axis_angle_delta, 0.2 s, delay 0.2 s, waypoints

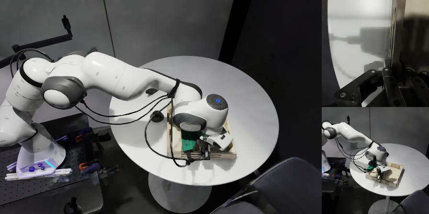R 664 -318 28, 0 -1 -100, 38 93 -1, 14. Camera 341 -648 837, 24 61 -75, 93 -36 0

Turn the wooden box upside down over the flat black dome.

position: -0.2 0.1 4.8; rotation: 0.87 0.49 -0.09 0.6; gripper: 0.0
